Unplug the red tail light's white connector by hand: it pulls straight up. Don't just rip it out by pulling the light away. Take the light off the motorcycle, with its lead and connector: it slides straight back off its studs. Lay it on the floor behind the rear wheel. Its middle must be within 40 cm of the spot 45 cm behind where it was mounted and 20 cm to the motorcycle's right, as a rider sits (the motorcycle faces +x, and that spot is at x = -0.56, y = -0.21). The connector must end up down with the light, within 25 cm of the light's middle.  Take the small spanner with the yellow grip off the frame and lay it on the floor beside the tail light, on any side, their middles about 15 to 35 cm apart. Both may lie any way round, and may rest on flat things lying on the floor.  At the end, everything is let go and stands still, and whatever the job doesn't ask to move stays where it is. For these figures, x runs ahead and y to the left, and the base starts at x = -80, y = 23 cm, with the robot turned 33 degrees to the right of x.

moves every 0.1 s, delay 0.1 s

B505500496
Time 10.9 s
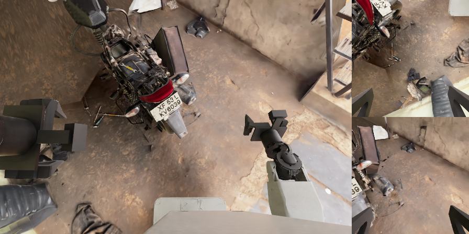C564 R576655324499537593600500501089e571645165 L438593280501596528498528404089e358551192 E500564

B510500489
B514500484
B518500482
B519500481
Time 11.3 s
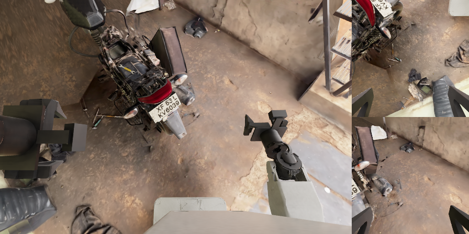C564 R577655324500537593600500500089e571645165 L438593280501596528498528404089e358551193 E500564

B519500482
B519500482
B519499482
B519499482
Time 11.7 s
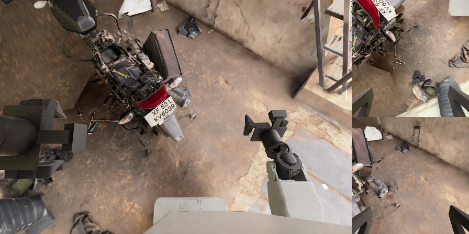C564 R578646326500537593600500500089e572636167 L440584283501596528497528404089e359542196 E500564

B519499481
B519499481
B519499481
B520499481
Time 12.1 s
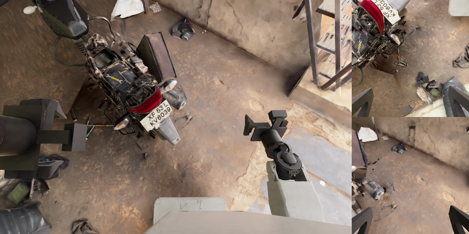C564 R576652326499537593600500501089e572641167 L438589281501596528499528404089e359547193 E500564

B520498482
B520498482
B519498482
B519498482
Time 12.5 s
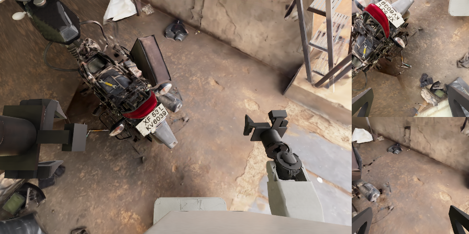C564 R576646323500537593600500500089e570635165 L437583280501596528498528404089e357541193 E500564

B519499482
B519499482
B520499481
B520499481
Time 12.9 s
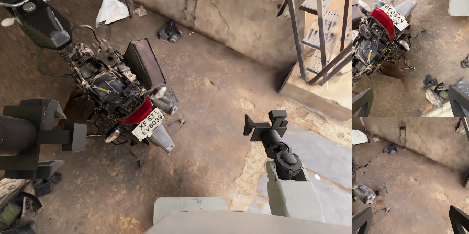C564 R575651325500537593600500500089e569640166 L437588282501596528498528404089e356546195 E500564

B520498481
B519498482
B519498482
B519499482
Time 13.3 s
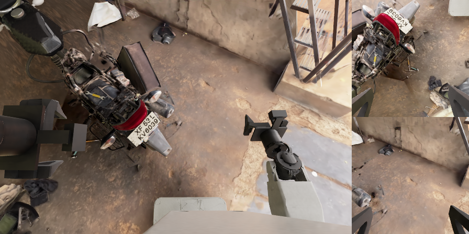C564 R574649325499537593600500501089e569638166 L435586281501596528498528404089e355544193 E500564

B519499482
B520499481
B515499487
B510499493
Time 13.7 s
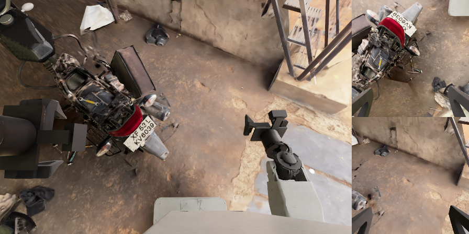C564 R577651323500537593600500499089e570640164 L438589280501596528497528404089e357546192 E500564

B506499497
hold
hold
hold
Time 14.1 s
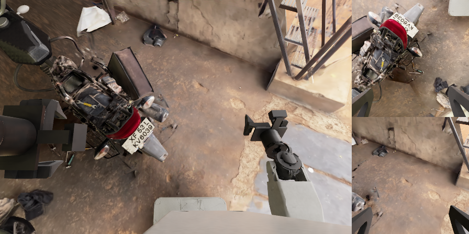C564 R572650324499537593600500501089e567639165 L434588279501596528498528404089e354545192 E500564

hold
R496501500499498500500 L500504504
R491502500498497501500 L500508508499501500500
R489502500497496501500 L500511511499502500500
R487501501497495501500 L500512511499503500500
R488500502497495501500 L500512510
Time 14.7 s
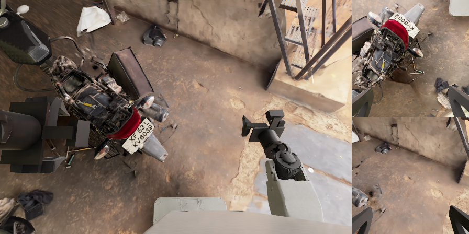C564 R569651323496540592600501504089e568640165 L434590282501596528497528404089e353546195 E500564

R489500502497496501500 L500512510498502500500
R488501501497496502500 L501511511
R489501501498496502500e509502505 L501510510499502500500
R490501501497496501500e511502505 L501510509499502500491
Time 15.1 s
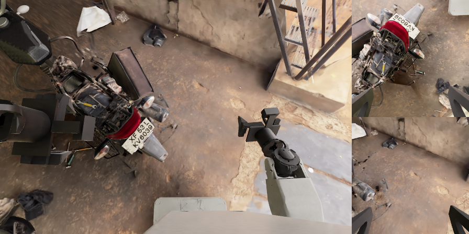C564 R565652324489544589599504510089e570640167 L433594287502596527495527404089e353546199 E500564

R490501501497496500500 L500511509498502500491
R489500502497496501500 L500512511
R487500501497495502500 L500512512499502500500
R488501501497496501500 L501512510498503500500
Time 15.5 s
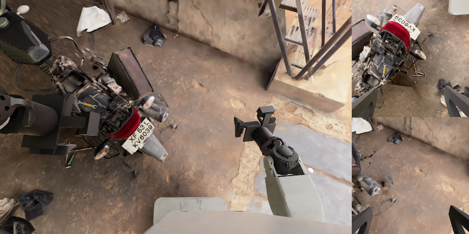C564 R561652324484548586599506515089e573641169 L433598290502597525493525403080e352547204 E500564

R489501501498496501500 L501512511
R488501501497496501500 L501512511499502500500
R490501501497496501500 L500511510
R489501501498496501500 L500511510499502500500
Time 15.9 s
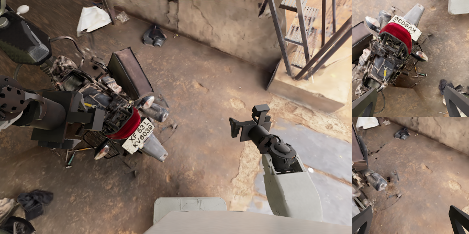C564 R556653324479551584598508520089e574642171 L433602295503597524491524403080e352548208 E500564

R489502501497496501500 L500512510498502500500
R488503500497495501500e511502508 L501512511498502500500
R489502501497495501500e512502509 L501512511499503500500
R490502501497496501500 L501512511
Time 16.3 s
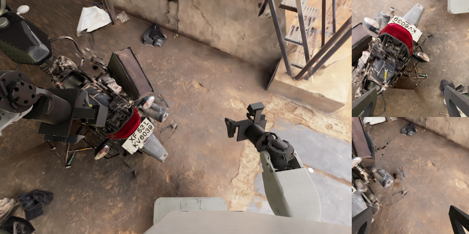C564 R552653324473553580596510525089e576643174 L433606299504598522488522403080e352549213 E500564

R490502502497496501500 L500512510498502500500
R487502501497496501500 L501512510
R488502501497496501500 L501512511499502500500
R489501501497496501500e511502510 L501512510499502500491
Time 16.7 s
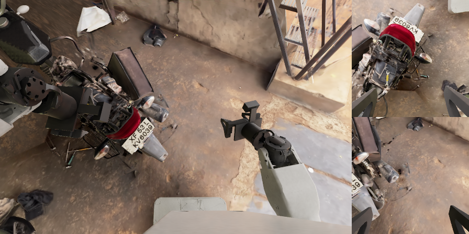C564 R547654324468556576595513530089e579643177 L433610303504598520486521403080e353550217 E500564

R488502501497496500500e513502510 L500512510499502500491
R490502501498496499500 L500512511499502500495
R490502502498496500500 L501512510498502500500
R489503501497496500500 L501512511498502500500
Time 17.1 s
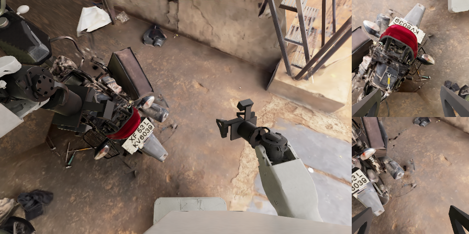C564 R543655324464559572593514534089e582644180 L433614307505598519484519403070e353551221 E500564

R487502501497496501500 L501512511499503500500
R488501501498496500500 L500513510
R489502501498496500500e512501511 L500512509499502500500
R488503500497496500494e514501512 L501512509498502500495
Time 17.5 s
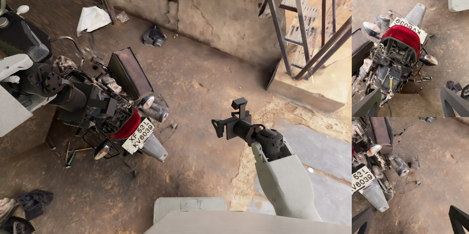C564 R538655324460561568591517539089e583645184 L432618311505598518481518403070e354552226 E500564

R491503502498497499494 L501512511498502500495
R490502502498497499500 L501512511
R487502501498497499500 L501513510499502500500
R487502501498496499500 L501512510499503500500
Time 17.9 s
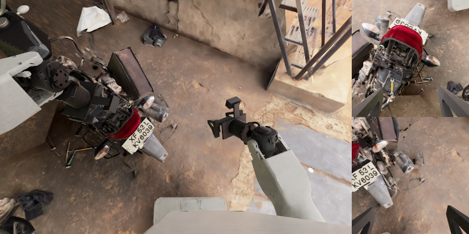C564 R533656324457564564589517543083e587645188 L432622316506599516479517404065e355554230 E500564

R487502501498496499500e534496522 L501513510
R491503502498496498500 L501512511499502500500
R495502504499497497500 L501512509
R492502503499497498494e525496523 L501512510498502500495
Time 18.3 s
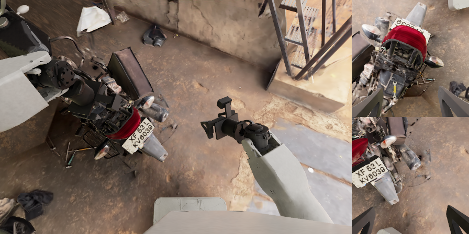C564 R528657324454566560587518546083e596644195 L432627320506599515477516404065e356555234 E500564

R485502500498496499494e525495525 L501512510498502500495
R490502503499497497500 L501513511499502500500
R491501505500497497500 L501513510499502500500
R488501503499497498500e516495525 L500513510498502500500
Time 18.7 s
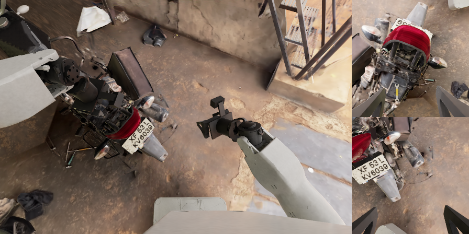C564 R522658324453568556585518550077e604643203 L432631324507599513475514404060e357557238 E500564

R485502500498496498500e519493527 L501513510498502500500
R492501505499496497500 L501512510499502500500
R495500508500498497500 L502512509499503500500e504511508
R489501504499498498491 L501512509499502500495e505511508
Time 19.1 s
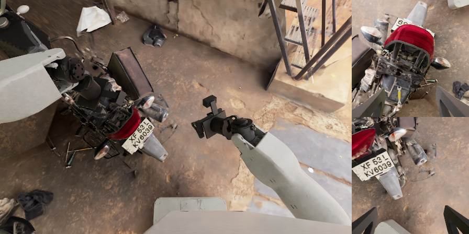C564 R517659325452571552583516553077e608641212 L432635328507599511472513405060e359559242 E500564

R484503499499496498491e510495524 L501516508498502500495
R486503501499496497500e510494526 L501518507497502500500
R491500506500498497500 L501514509498502500500
R490499507500498497500 L501512510499502500500
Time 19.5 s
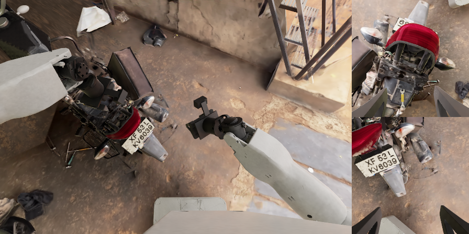C564 R511660323452573548581516557068e610640220 L432639333507599510470511405055e360562246 E500564

R486501503499497497500e505494527 L501512510499502500500
R484502501499496498500e506493528 L501513510498502500500
R491500507501498497500 L501513509
R492500508501498497492 L501512509499502500495
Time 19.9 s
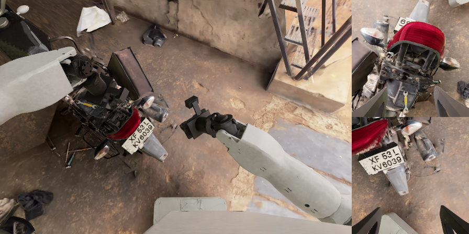C564 R505661323452576545579514560068e611638229 L432643337508599508468510406055e362564250 E500564

R487501503499497497492e501494525 L501513509498503500495
R483501501499497497500e501492528 L501513510
R486499505500497497500 L502512511499502500500
R489499508501498497500 L501513509
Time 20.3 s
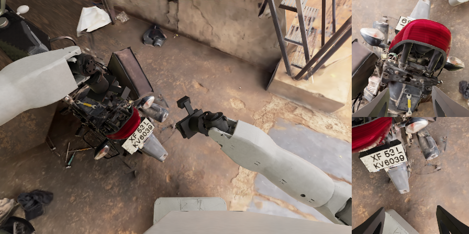C564 R499662323453578541576512563060e611636237 L431647341508600506466509406050e364566254 E500564

R487501505500498497500 L501513509499502500500
R482502500499497498500e497492526 L501513509498502500500
R484501501499497498500e497491526 L501513510498502500500
R487498507500497497491 L502512510499502500495
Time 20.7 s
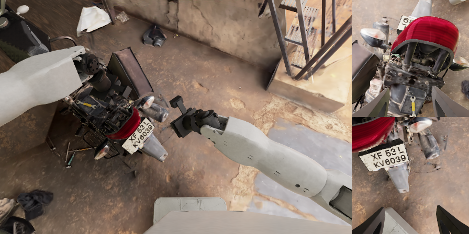C564 R493664323455580539575510566060e609634245 L431651345508600505464508407050e367568257 E500564

R488498508501498497491 L502513509499502500495
R484500504500497498495 L501513509498502500500e508512508
R482503499499496498500e495490526 L501513510498502500500e509512509
R484503500499497497500e495488528 L502515508498502500500
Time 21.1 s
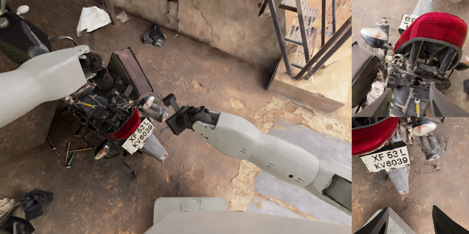C564 R488664325456582537572508569051e606632253 L431655350508600503461506408045e369570261 E500564

R487497508501498497500 L502515508498503500500
R487496510501498498500 L502513510
R484499503500497498500e491489525 L501512510
R483502500499497497492e492486528 L501513509499502500495
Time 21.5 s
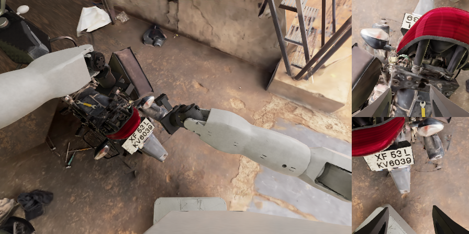C564 R483665326458584535570506571051e603629261 L431659354508600501459505409045e372573265 E500564

R484500504500497497492 L501513509499503500495
R485496511501498498500 L502513510
R485498505500497498500e490486525 L503512509499502500500
R486500501499497497500e493482527 L502512508
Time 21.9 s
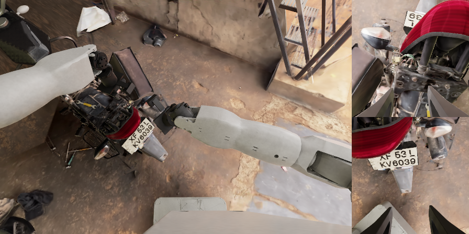C564 R477666326460586532567504574042e599625269 L431663358508600500457504410040e375575268 E500564

R488499503500498497500 L501511507498502500500
R490495510502499498500 L501510507
R489498505e494483522 L502509507
R490500501500498499500e496479525 L502508505499502500500
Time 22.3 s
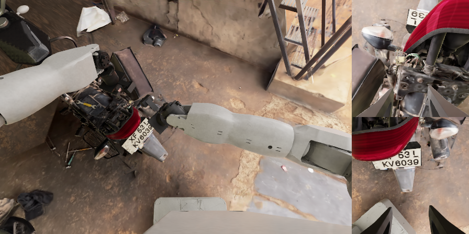C564 R472666325462587530565503576042e596621276 L431667361508600499456503410040e378577271 E500564

R492499504 L502508503
R494494510501500499500 L502507503
R493497505500499499495e495481520 L501507503
R493501500500498499495e496477523 L501507502
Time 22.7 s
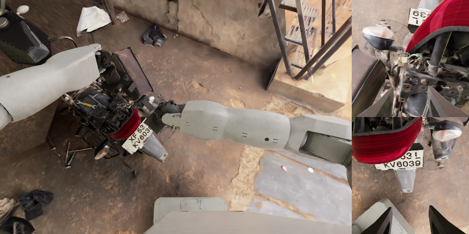C564 R469667326463588528564502577042e594615283 L431668363509600498454502411040e380578273 E500564

R494498504e496476523 L501506502499501500500
R494494509 L501506502
R494495507501499499500 L501506502
R494500501e494483515 L502506502
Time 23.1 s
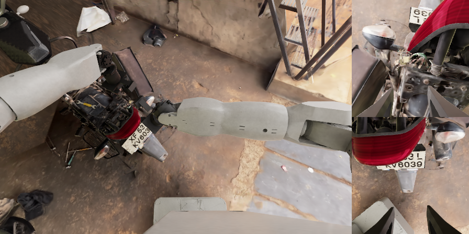C564 R467667326463589528562501578038e593609290 L431670365508600498454502411040e382579274 E500564

R495502499e494481517 L502506502499501500500
R495497504500499499500 L502506502
R494493509 L502505502
R494498503 L501506501499501500500
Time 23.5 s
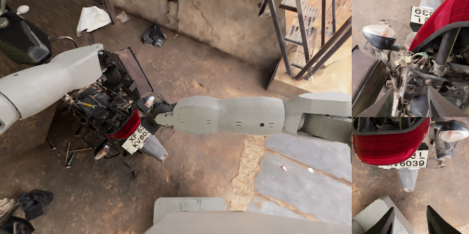C564 R465668326464589527561501579038e591604294 L431671366508600497453501412040e383579275 E500564

R494501499500499499500e493491508 L501506502
R494501499e492489509 L501506502
R495498502 L502505500e504507500
R497496504 L502503499e502507499
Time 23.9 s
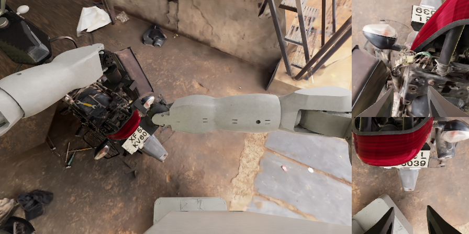C564 R464669325465590526560500580038e589602296 L431672367508600497453501412040e384580276 E500564

R499499503 L501504497
L501503498
L501503499
L501502499
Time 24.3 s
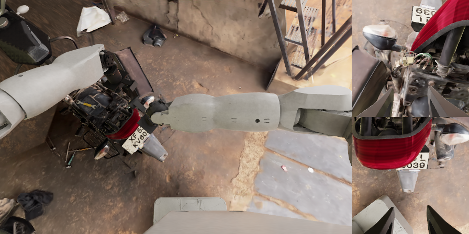C564 R463668326465590526560500580038e588601296 L431673367509600497453501412040e384581276 E500564

L500501499
hold
hold
hold
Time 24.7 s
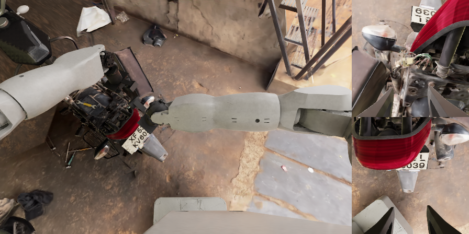C564 R463668326465590527560500580038e588601296 L431673367508600496453501412040e385582276 E500564

hold
L500504500500501500500
L500508501
L501512501
L503515501
L503517500499501500500
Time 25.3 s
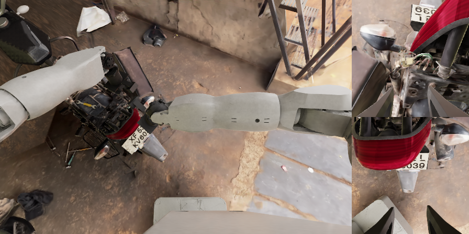C564 R463668326465590527560500580038e588601296 L431676367508600496452501412040e386583276 E500564

L503517501
L503516502
L503515501
L503516501500501500500
